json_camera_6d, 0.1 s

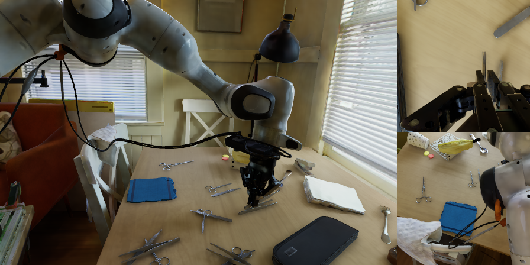R 156 196 704, -18 97 13, -58 -21 78, 7. Camera 432, 3 -96 -27
{"arm": {"position": [0.156, 0.196, 0.704], "rotation": [-0.791, -0.064, -0.608, -0.584, -0.213, 0.783], "gripper": 0.007}}

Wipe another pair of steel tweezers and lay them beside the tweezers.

{"arm": {"position": [0.172, 0.217, 0.717], "rotation": [-0.842, -0.056, -0.536, -0.508, -0.249, 0.825], "gripper": 0.000}}
